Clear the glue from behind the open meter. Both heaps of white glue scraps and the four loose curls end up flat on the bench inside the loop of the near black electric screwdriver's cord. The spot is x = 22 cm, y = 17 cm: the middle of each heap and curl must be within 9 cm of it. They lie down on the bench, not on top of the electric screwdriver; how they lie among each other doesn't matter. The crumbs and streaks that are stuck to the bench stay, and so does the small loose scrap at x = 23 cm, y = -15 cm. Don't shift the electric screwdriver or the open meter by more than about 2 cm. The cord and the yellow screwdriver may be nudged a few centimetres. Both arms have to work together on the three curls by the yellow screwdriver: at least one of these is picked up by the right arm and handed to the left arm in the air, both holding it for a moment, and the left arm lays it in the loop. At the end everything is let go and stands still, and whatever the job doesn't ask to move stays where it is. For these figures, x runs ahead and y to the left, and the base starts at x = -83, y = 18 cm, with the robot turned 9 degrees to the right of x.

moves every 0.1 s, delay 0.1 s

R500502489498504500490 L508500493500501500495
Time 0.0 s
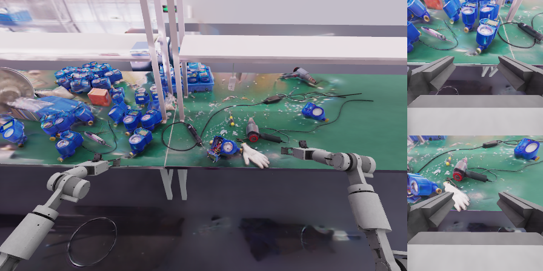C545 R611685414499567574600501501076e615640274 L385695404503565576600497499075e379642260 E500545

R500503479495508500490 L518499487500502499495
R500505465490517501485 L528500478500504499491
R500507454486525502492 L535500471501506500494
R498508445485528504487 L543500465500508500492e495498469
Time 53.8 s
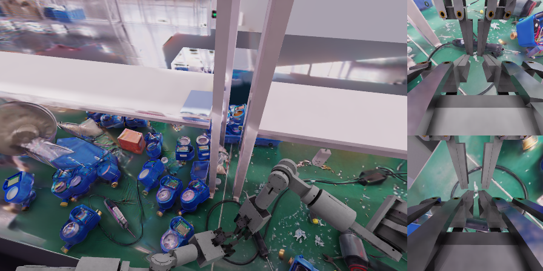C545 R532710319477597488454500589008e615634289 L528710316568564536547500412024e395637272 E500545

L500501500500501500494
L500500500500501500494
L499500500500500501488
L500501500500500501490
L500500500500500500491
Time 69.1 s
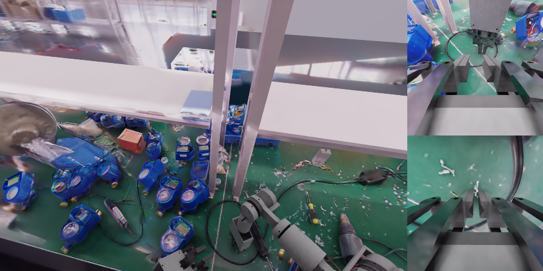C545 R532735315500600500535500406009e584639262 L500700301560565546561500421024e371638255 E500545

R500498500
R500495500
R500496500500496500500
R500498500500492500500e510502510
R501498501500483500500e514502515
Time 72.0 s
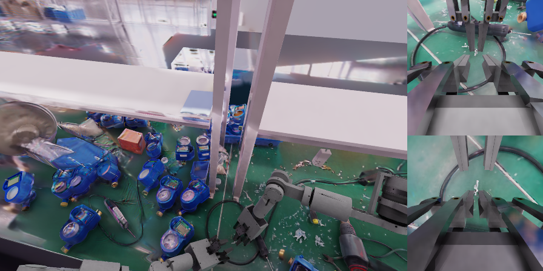C545 R534727319477597489454500589008e622627302 L524724313567565536547500412024e395637272 E500545

hold
hold
hold
L504501502
L507503505
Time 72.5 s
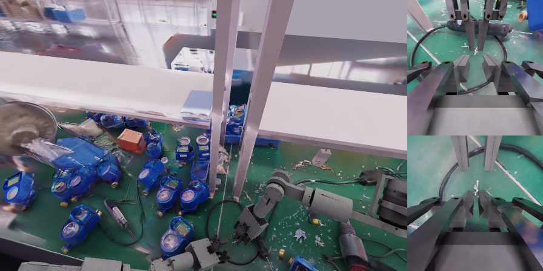C545 R534728319477597489454500589008e622628300 L524725314567565536547501412024e396637273 E500545

L509503505
L509504504
L508504504
L507504503e510497508
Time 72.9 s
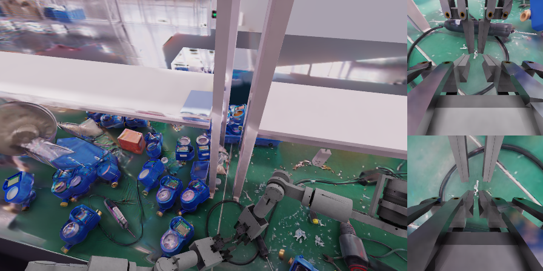C545 R534728319477597489454500589008e622628300 L527727316567565536547501412024e401636274 E500545

L505503502e507497510
L504502503
Re499503496 L502502502
Re499503495
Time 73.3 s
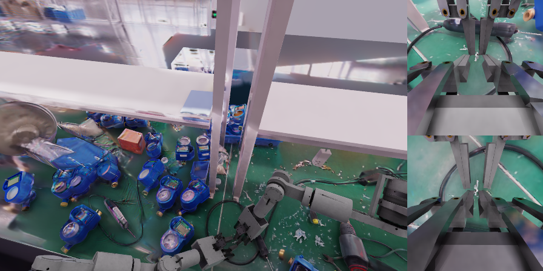C545 R534728319477597489454500589008e622628300 L529728317567565536547501412024e404635276 E500545

hold
hold
hold
L500500499500500500494
L500500500500500500494
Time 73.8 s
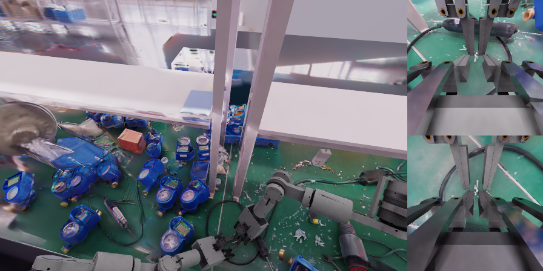C545 R534727319477597489454500589008e622629299 L529728317567565536547501412023e404635276 E500545

L500500500500500500487
L500500500500500500490
L500500500500500500492
L500500500500500500495
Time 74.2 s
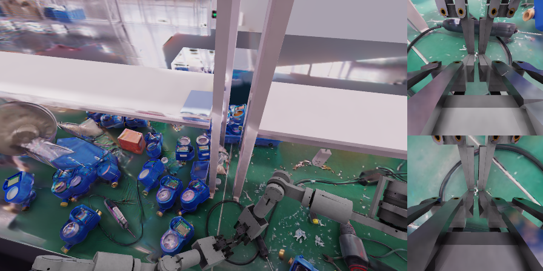C545 R534727319477597489454500589008e622629299 L529728317567565536547501412006e404635276 E500545

L500500500500500500495
hold
hold
L500500500500500500504
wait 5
R500500500500500500515
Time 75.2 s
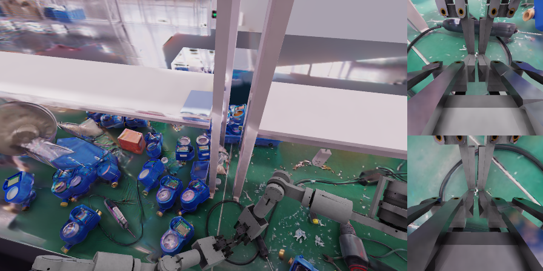C545 R534727319477597489454500589008e622629299 L529728317567565536547501412005e404635276 E500545

R500500500500500500515
R500500500500500500511
hold
hold
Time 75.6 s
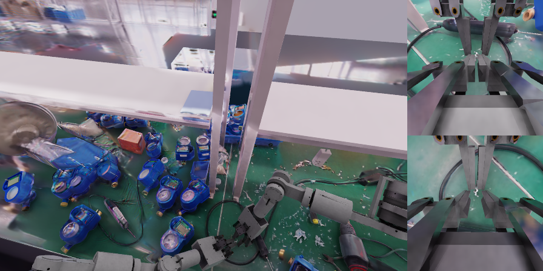C545 R534727319477597489454500589021e622629299 L529728317567565536547501412005e404635276 E500545

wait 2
R502501501
R505501502
R511499506 L497501501500498500500
R517496509 L494501503500496500500
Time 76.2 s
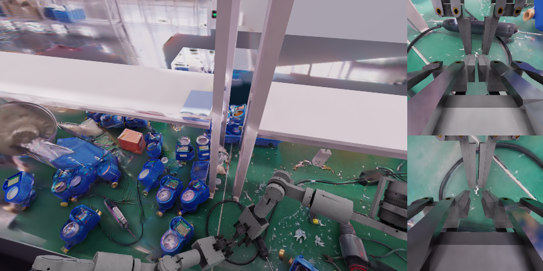C545 R535728320477597488454500589021e623628299 L529728317567565536547501412005e404635276 E500545

R519489507500501499505 L490502504500493500500e498501499
R519483504501502499505 L487503505500491500500e498501497
R531482507501504498507 L486504507500491500500
R544484509501506497505 L485505506500491500500
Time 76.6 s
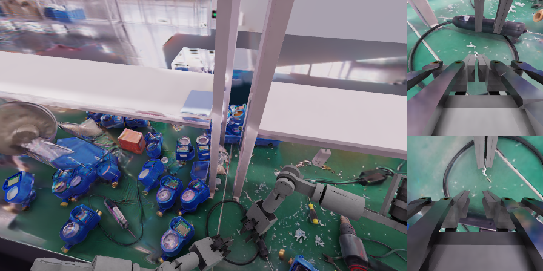C545 R544722323478597490455499590025e631626299 L525729319563565543557500418004e403635274 E500545

R556492511502508496507 L486505505500492500500
R564499512502509495505 L488506504500492500500
R566501513502509495507 L492504503500496500500
R566501513502509495505e537487480 L496503502e498499509
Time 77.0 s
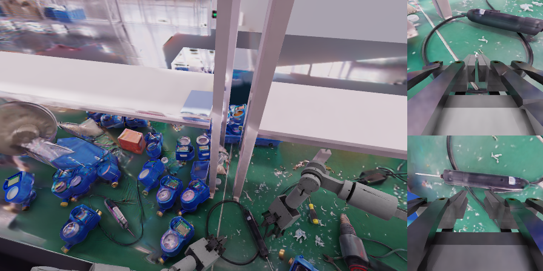C545 R569719327484598494467500594032e647620295 L519731321557565550566500425004e403636271 E500545

R566501512501509495507e534486479 L497502502e500498511
R566501511501509496506
R566500512501509496508 L500500500500500500515
R566501512501509495505 L500500500500500500515
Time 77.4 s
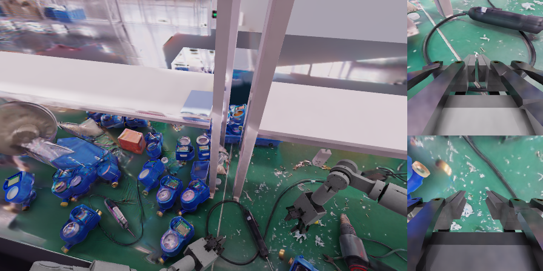C545 R597719332489599498480499598039e662613288 L518732322557565550566500425005e403636273 E500545

R566502512501509495506 L500500500500500500512
R566503512500509495500
R558507511500509495500 L499493498e495499508
R549510510500508496500 L497486497e489500510
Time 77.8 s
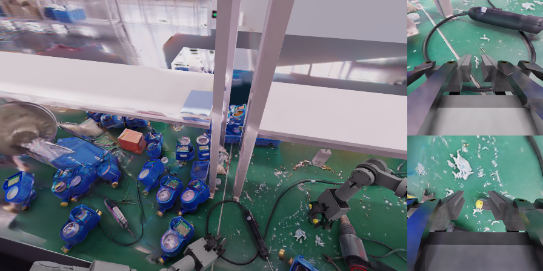C545 R625721338497600500493500600044e671606283 L518731321557565550566500425017e402636273 E500545

R534513506500505498500e501502493 L491475495500501500500
R521516503500503499500e496507494 L488466490
R510515501 L478461481500501500500
R501513500 L470457473
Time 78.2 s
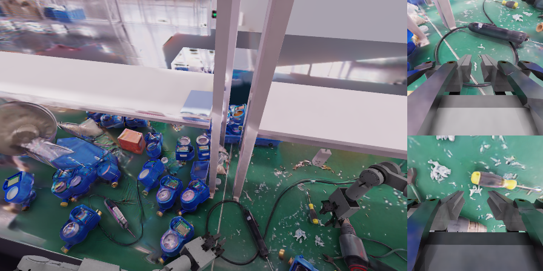C545 R639726340500600500501500600044e672606281 L515718318559564550564501424017e392636275 E500545

R499507500 L463463468499501500500
L461468464499502500500
L463473467
L468477470499502500500
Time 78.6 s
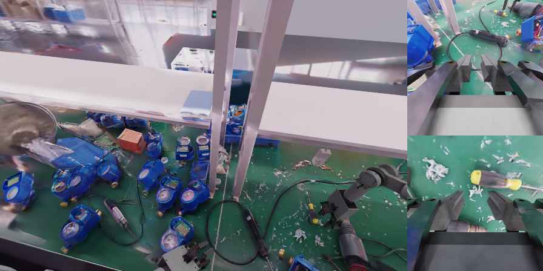C545 R638729340500600500501500600044e671607281 L500701304560564548563500422017e373637271 E500545

L476483477
L482488484e482498482
L491495492e491499486
L497500497
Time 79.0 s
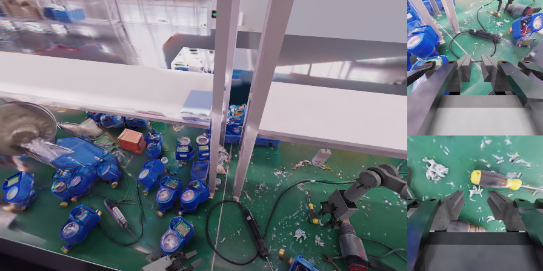C545 R638729340500600500501500600044e671607281 L491694295561564547561500421017e363636265 E500545

hold
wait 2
R501505500
R502510500
R501512499
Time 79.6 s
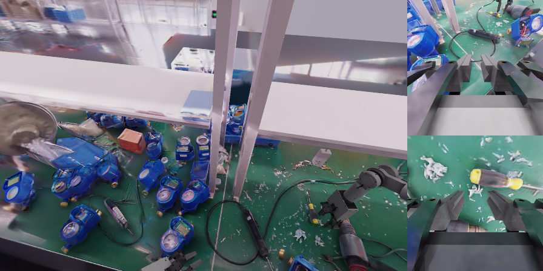C545 R639730340500600500501500600044e671608281 L491694295561564547561499421017e362635264 E500545

R500512499
R500509500
R500506500
R500503500
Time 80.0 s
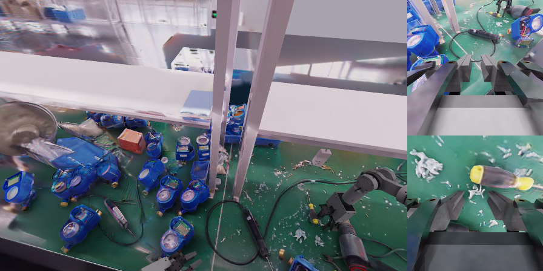C545 R639734340500600500501500600044e669610281 L491694295561564547561499421017e362635264 E500545

R499502500
hold
hold
hold
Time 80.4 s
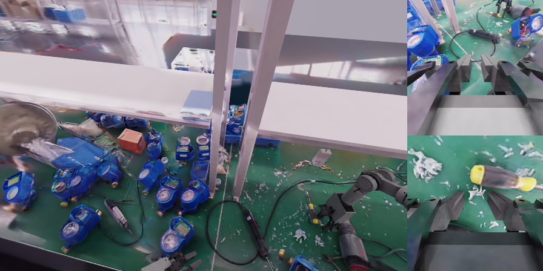C545 R639735340500600500501500600044e669610281 L491694295561564547561499421017e362635264 E500545

hold
R498500500
R497500500
hold
R500500500500500500495
R500500500500500500495
R500500500500500500495
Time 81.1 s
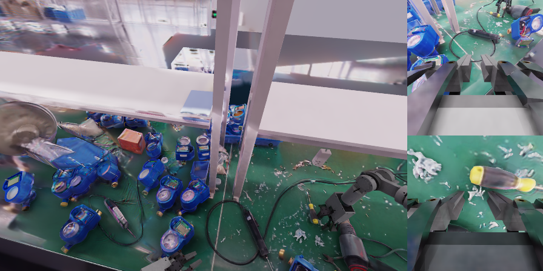C545 R639735340500600500501500600042e668610281 L491694295561564547561499421017e362635264 E500545

R500500500500500500493
R500500500500500500495
R500500500500500500493
R499501500500500500493
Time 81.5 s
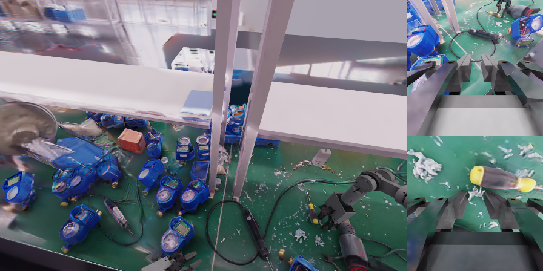C545 R639735340500600500500500600033e668610281 L491694295561564547561499421017e362635264 E500545

R500501500500500500495
R500500500500500500493
R499500500500500500495
R500500501500500500495
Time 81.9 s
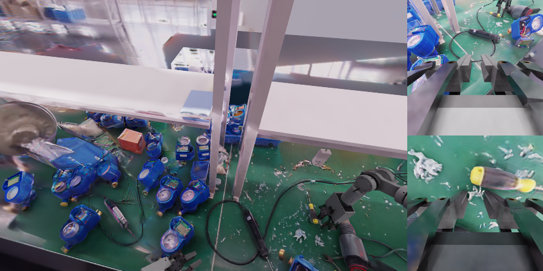C545 R639735340500600500500500600031e668610281 L491694295561564547561500421017e362635264 E500545

R500500500500500500507
hold
hold
hold
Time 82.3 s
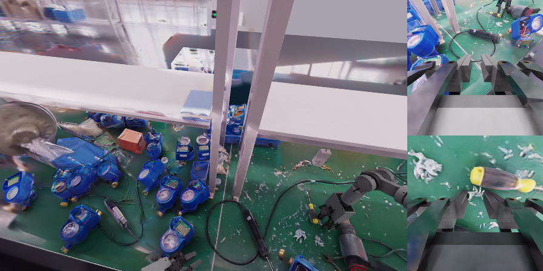C545 R639735340500600500500500600031e668610281 L491694295561564547561500421017e362635264 E500545

R502498500500500500508
R504497500
R504493500
R503489500
R501487500
R499485500
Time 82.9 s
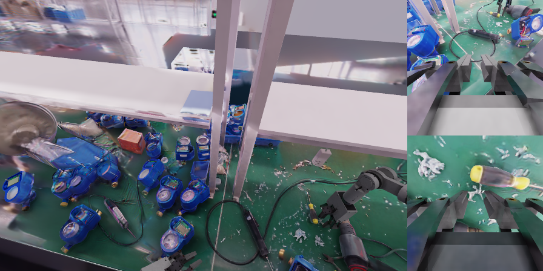C545 R639732340500600500500500600031e670608281 L491694295561564547561500421017e362635264 E500545

R490486499
R482487499
R475493499
R468499499
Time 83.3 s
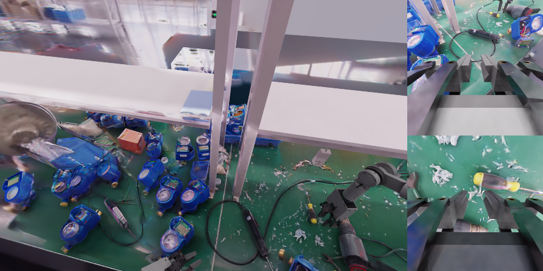C545 R635726340500600500501500600031e671607282 L491694295561564547561500421017e362635264 E500545

R464501499
R462502500
R462503500
R461503499
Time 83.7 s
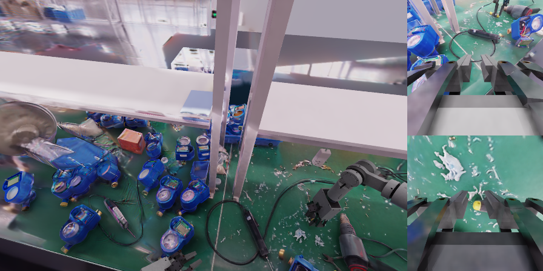C545 R619726340500600500501500600031e664612285 L491694295561564547561500421017e362635264 E500545

R462502499
R462502500
R465503500e475516505
R468503500e476515503
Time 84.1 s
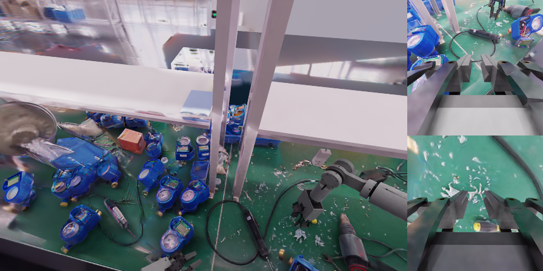C545 R603727340500600500500500600031e655618289 L491694295561564547561500421017e362635264 E500545

R473502499
R478502499
R483501500
R486501499
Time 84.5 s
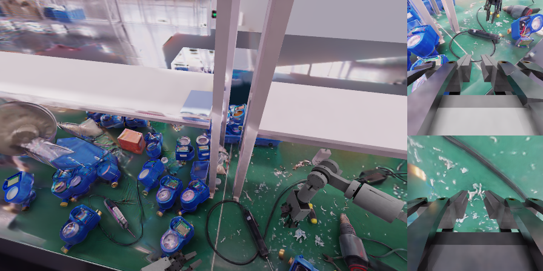C545 R592728340500600501500499600031e647623291 L491694295561564547561500421017e362635264 E500545

R493501500
hold
hold
hold
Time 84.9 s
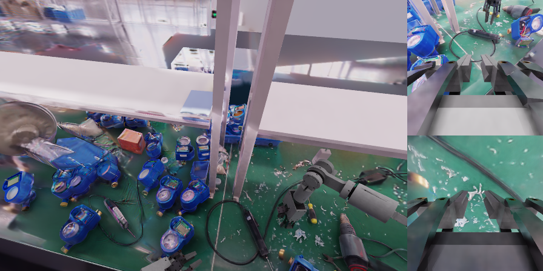C545 R588728340499600500500500600031e644624292 L491694295561564547561500421017e362635264 E500545

R495497501
R491494501
R485491502500501500500
R480489503
R474487503500501500500
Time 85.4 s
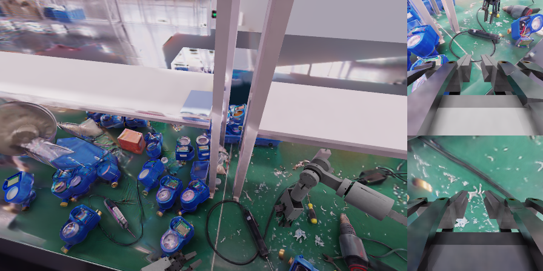C545 R585726340500600500501500600031e641624294 L491694295561564547561500421017e362635264 E500545

R469486503500502500500
R463489503
R459493502500501500500
R458496501501502500500
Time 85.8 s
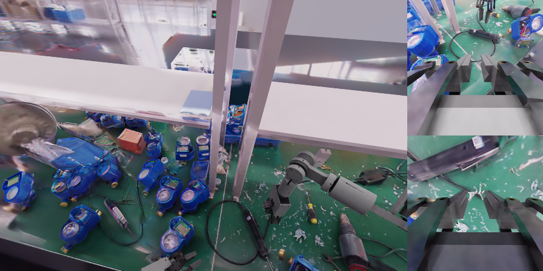C545 R570720342500600500504500600031e631626298 L491694295561564547561500421017e362635264 E500545

R458498500
R458499500500501500500
R457500500500502500500
R458503499
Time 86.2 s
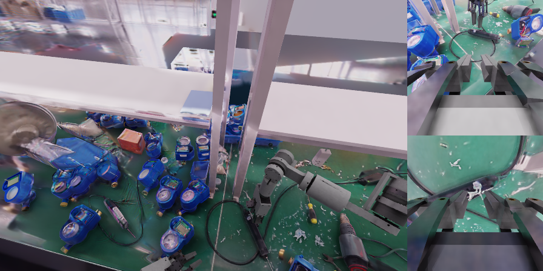C545 R552720342500600501507499600031e616628302 L491694295561564547561500421017e362635264 E500545

R459505499500501501500
R465509498500502501500
R470513497e468503495
R477516498500502500500e472502494
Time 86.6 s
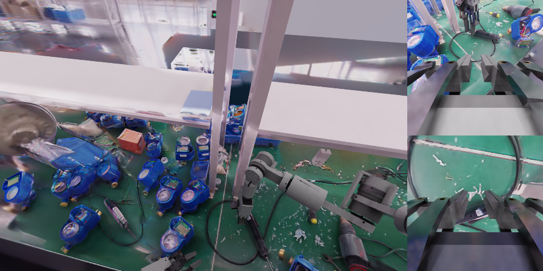C545 R537723342500600501509499600030e602628303 L491694295561564547561500421017e362635264 E500545

R480518497
R485516497500501500500
R487513497
R491511498
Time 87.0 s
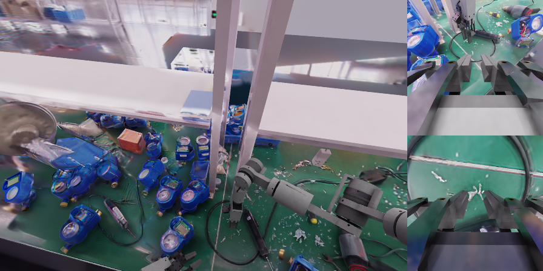C545 R529730340500600500512500599030e593629301 L491694295561564547561500421017e362635264 E500545

R493509499
R496507499
R497504499
R499503500500501500515
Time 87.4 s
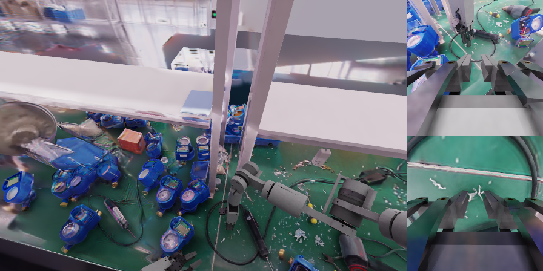C545 R527734340500600500513500599029e589628301 L491694295561564547561500421017e362635264 E500545

R500502500500501500515
R500501500500500500511
hold
hold
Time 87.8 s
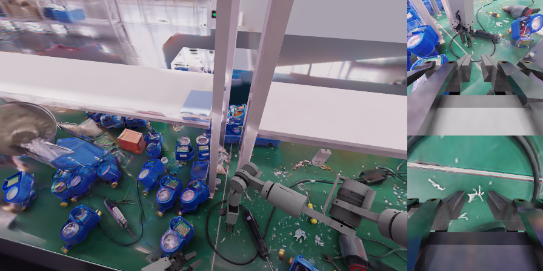C545 R527734340500600500513500599043e589628301 L491694295561564547561500421017e362635264 E500545

hold
R500493500
R501485500
R506474501500501500500
R510465502
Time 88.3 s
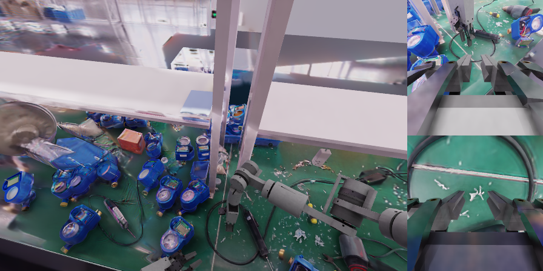C545 R527730339500600501512499599043e591629301 L491694295561564547561500421017e362635264 E500545

R532475505500505500500
R551488507500509500500
R561502508500512499500
R562511508500514500500
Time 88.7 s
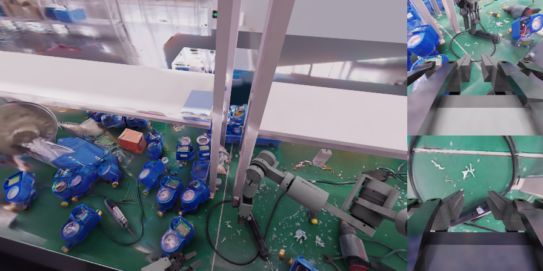C545 R542721342500600501522499598043e605629301 L491694295561564547561500421017e362635264 E500545

R563512508499514500494
R563510507499515499494e538502483
R562504508500515499493e537500482
R562501507500515500500
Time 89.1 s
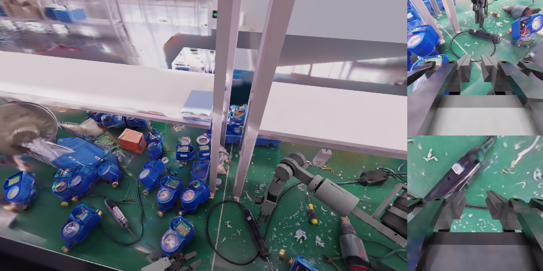C545 R568725345500600500543500590037e623630295 L491694295561564547561500421017e362635264 E500545

R562500508500515500500
R563500508500515500500
R562500508500515500494
R562500507500515500494
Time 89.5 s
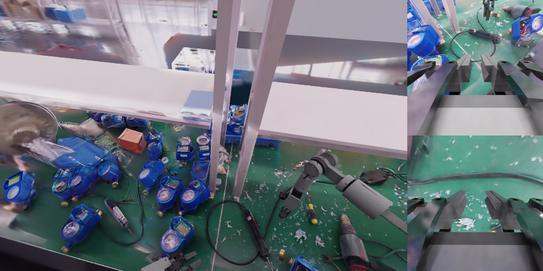C545 R595725349500600500562500578035e639627289 L491694295561564547561500421017e362635264 E500545

R562500507500515500493
R562500508500515500500
R562500508500515500500
R562500508500515500500e517491493
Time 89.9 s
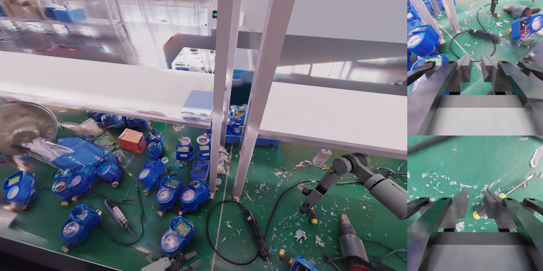C545 R621724352500600501579500562027e651622285 L491694295561564547561500421017e362635264 E500545

R555500507500513500500e512493496
R548501506500511499500
R535502505500507500500
R525504504500504500500
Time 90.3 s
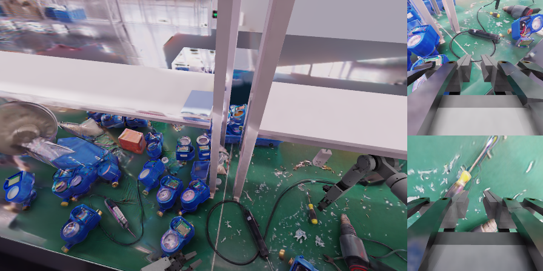C545 R644725355501600500588499547027e657619283 L491694295561564547561500421017e362635264 E500545

R513508502
R503511500
R500507500
hold
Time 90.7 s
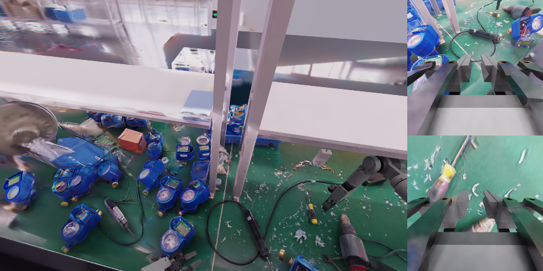C545 R650728356501600500590499544027e657618284 L491694295561564547561500421017e362635264 E500545

hold
hold
R500505500500505500500
R499510499500510500500
R499512499500508500500
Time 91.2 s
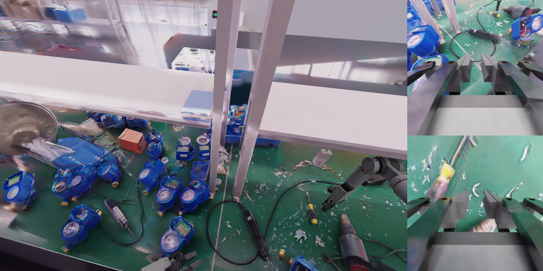C545 R649730355501600500592499539027e656619284 L491694295561564547561500421017e362635264 E500545

R499512499500504500500
R499509500
R500506500
R500503500
